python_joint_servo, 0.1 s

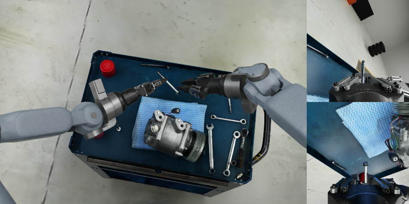R joints -132 -55 72 84 -81 8 33, 554 -24 133, 15 73 -67, -89 39 22, 21. L joints 155 38 -86 -104 -148 -17 14, 564 32 133, 66 -69 -28, -13 -48 87, 7. Camera 129 -8 1160, 32 6 -94, 18 -98 0
right.servo_j([-2.308, -0.959, 1.263, 1.474, -1.420, 0.141, 0.574])
right.gripper.move(0.021)
left.servo_j([2.702, 0.666, -1.506, -1.816, -2.584, -0.305, 0.250])
left.gripper.move(0.007)

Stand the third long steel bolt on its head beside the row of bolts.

right.servo_j([-2.283, -0.932, 1.252, 1.505, -1.403, 0.170, 0.540])
left.servo_j([2.685, 0.638, -1.473, -1.797, -2.499, -0.265, 0.301])
left.gripper.move(0.000)
